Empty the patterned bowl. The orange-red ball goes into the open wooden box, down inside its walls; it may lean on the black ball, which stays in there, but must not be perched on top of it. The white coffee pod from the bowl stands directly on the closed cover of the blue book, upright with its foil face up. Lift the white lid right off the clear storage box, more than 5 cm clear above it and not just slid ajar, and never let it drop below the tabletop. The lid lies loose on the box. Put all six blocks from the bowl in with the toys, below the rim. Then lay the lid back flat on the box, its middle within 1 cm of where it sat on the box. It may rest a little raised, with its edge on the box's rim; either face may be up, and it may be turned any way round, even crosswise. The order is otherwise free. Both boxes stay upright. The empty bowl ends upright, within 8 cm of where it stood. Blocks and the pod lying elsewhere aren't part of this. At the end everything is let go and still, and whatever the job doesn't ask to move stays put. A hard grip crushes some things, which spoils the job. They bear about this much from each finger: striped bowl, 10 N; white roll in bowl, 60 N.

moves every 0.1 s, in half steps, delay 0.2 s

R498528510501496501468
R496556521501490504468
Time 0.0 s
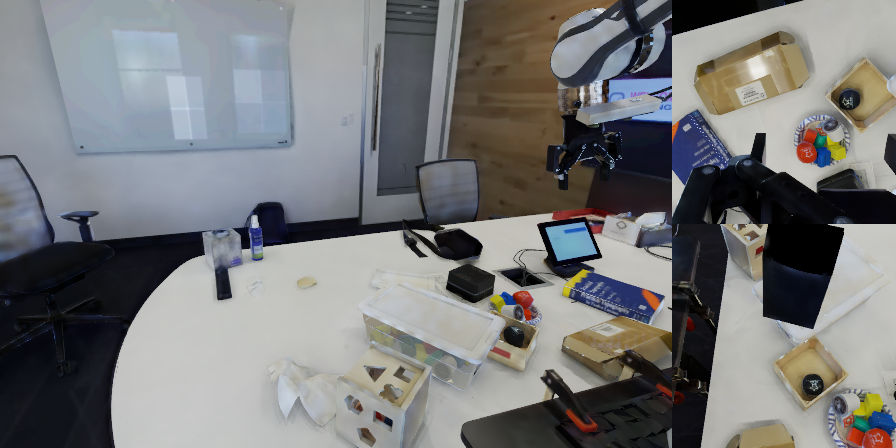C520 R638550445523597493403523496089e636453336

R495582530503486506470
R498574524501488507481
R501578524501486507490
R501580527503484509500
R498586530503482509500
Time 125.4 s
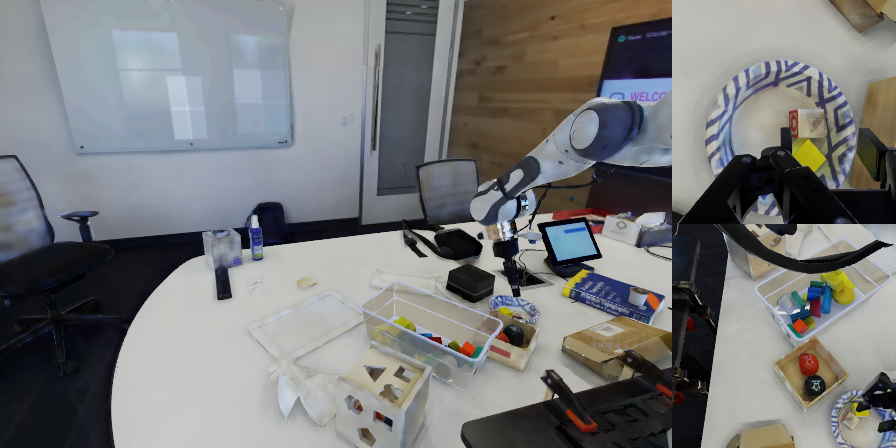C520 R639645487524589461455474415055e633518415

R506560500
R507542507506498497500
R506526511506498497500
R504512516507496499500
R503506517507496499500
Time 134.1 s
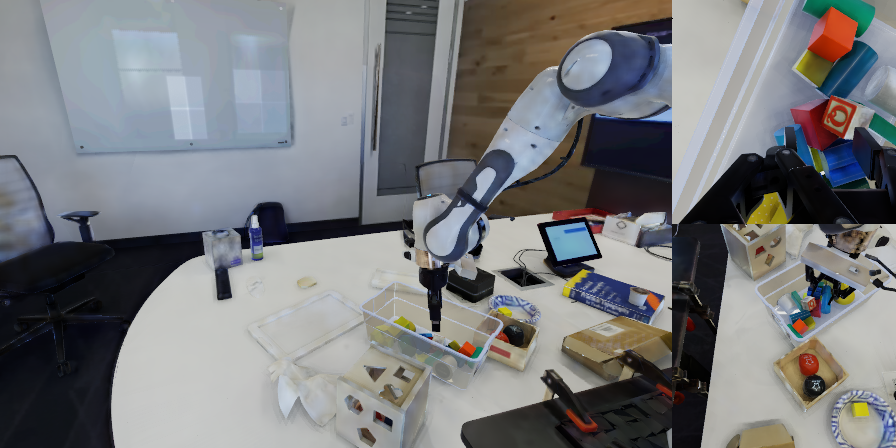C520 R567644454512599490473494404048e611492400

R531404475515498521500
R530436468507496513500
R520464466500496506500
R507480470499494504500
R504486476499494504500
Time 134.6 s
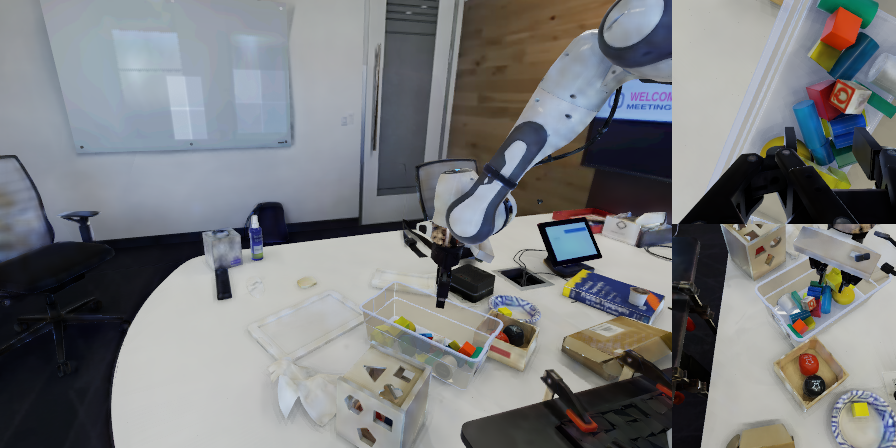C520 R570630456501600501472501404048e618480394

R504486482
R507486485
R506486492
R504490496
R500494497
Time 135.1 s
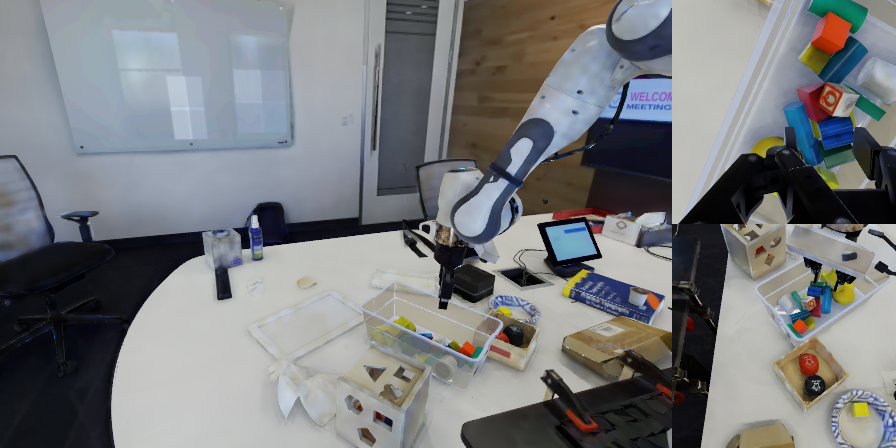C520 R571629453500600500474500403048e619479392

hold
R497502500
R497504503
R499504504
R499504504
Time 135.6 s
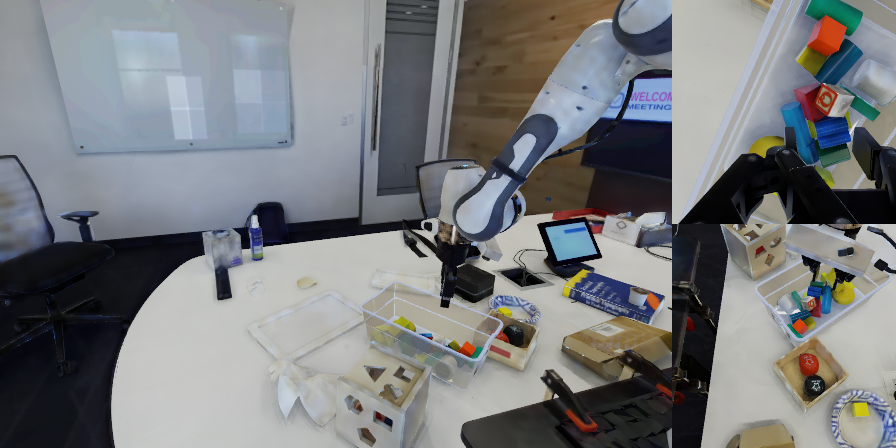C520 R571628452499600500474500403048e620477392

R499504504
R499504504
R499504504
R499504504
R524506519499496496495
R551510534499490493495
R575512547499484490500
R590514555499482487500
R594514556500480486500
R590514555500478486500
R589516553499478484500
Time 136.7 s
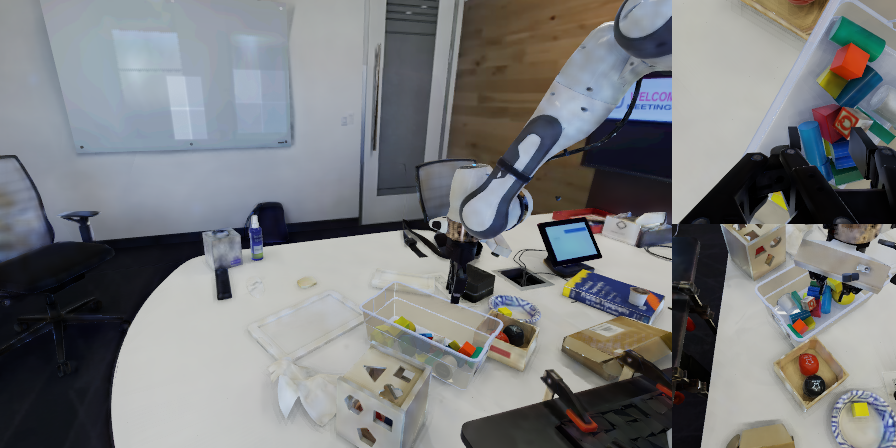C520 R582629459502600501482501402043e623478393

R586520553499478484500
R586522553499478484500
R587526555499478484500
R587530555497478483500
R587532555497478483500
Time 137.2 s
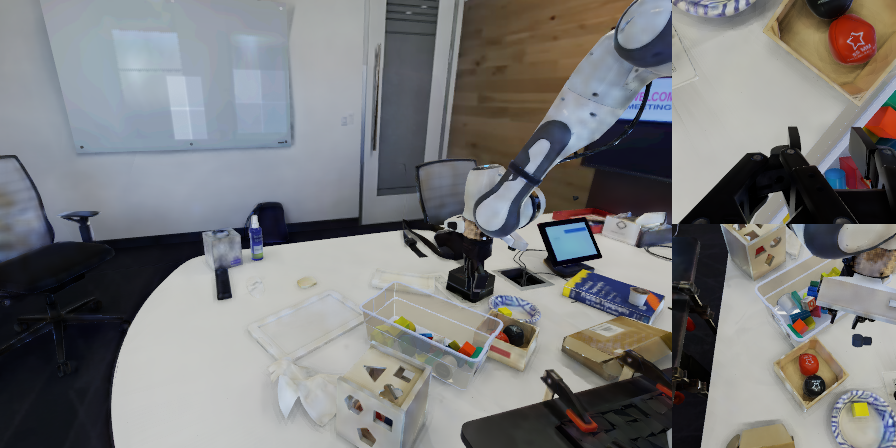C520 R598631468508600503494503400043e627481396

R587534555499478484500
R589534556499478484500
R589534556499478484500
R587532555499478484500
R580530550499480484500
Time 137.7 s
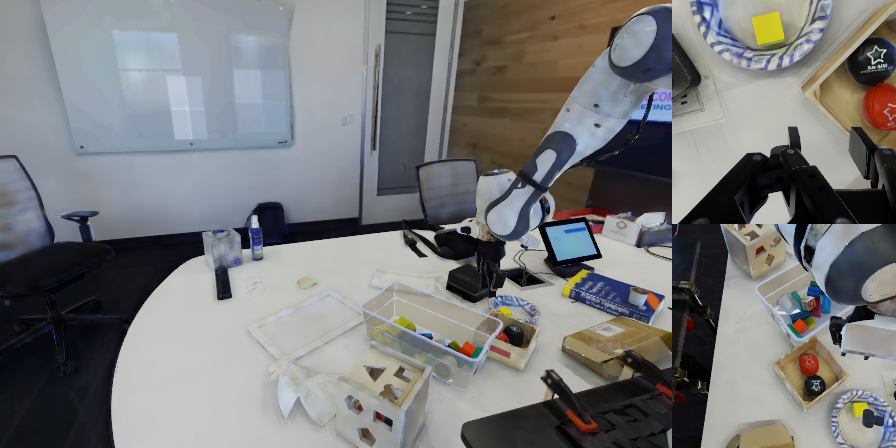C520 R615636478514599504508503400043e631486401

R569528544497482486500
R559524537497484486500
R546520530497488489500
R538520524497488489500
R534520520497488489500
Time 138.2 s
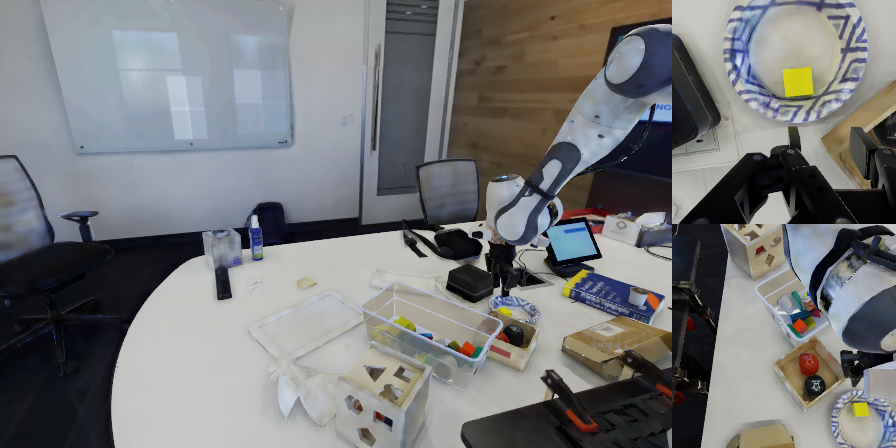C520 R625639484518598506517503401043e634490404

R531520517497488489500
R528520514497490489500
R528520514499490490500
R528520514500490489500
R528518514500490489500
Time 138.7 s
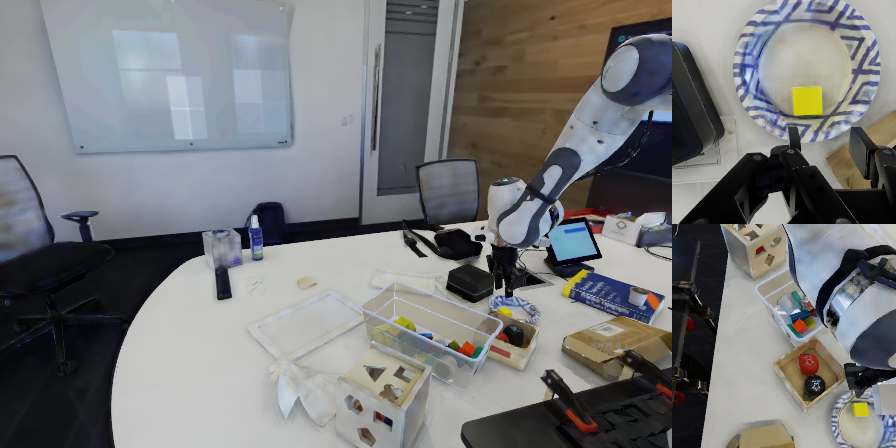C520 R628641487520598507523502403043e635493405

R522516514499492490500
R517512511500494492500
R513510510499496493500
R511508509499496493500
R511506506499498493500
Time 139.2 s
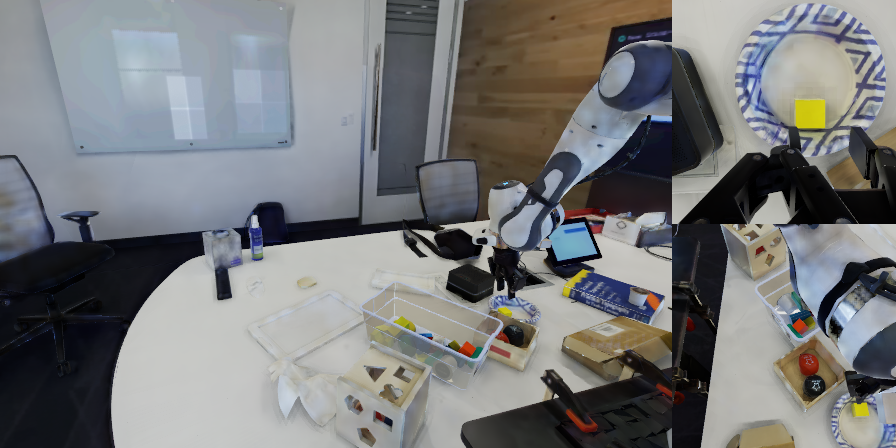C520 R630643488522597507526501403043e635495406

R511506506499498493500
R510506504500498494500
R506506503
R503504500
hold
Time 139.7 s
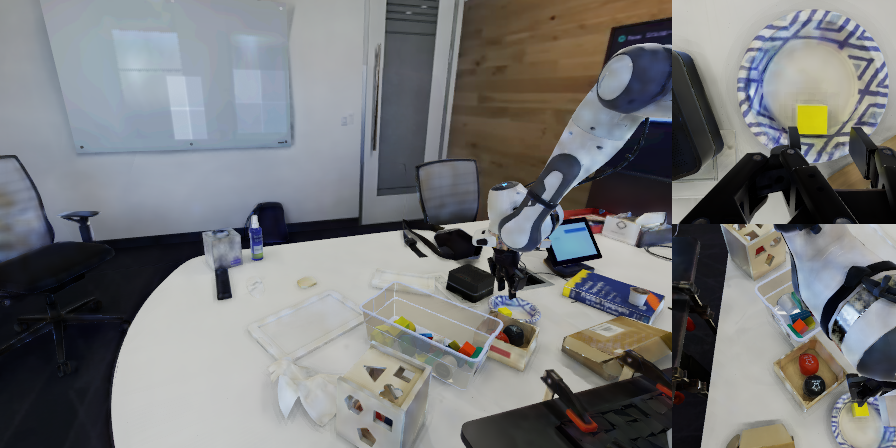C520 R632644488524597507528501404043e635496407

hold
hold
hold
hold
hold
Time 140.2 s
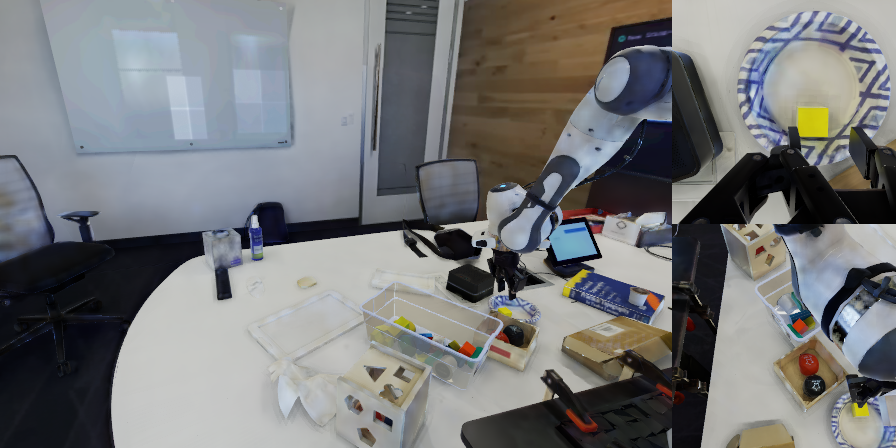C520 R631644489524597507527501404043e634496407

R499528499497500500500
R496558496
R496558499496498501500
R499564501
R503562509
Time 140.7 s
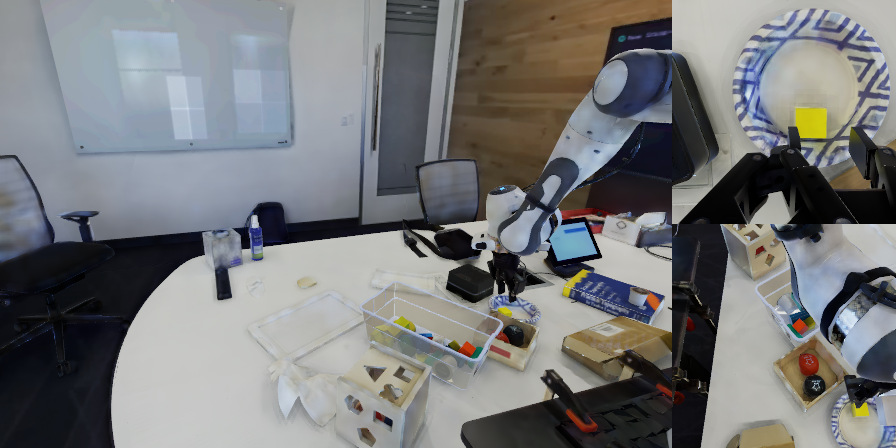C520 R632649487525597505527498404043e634499409

R503544511
R500528514
R496514513
R494506511504498504500
R493504510504498504500
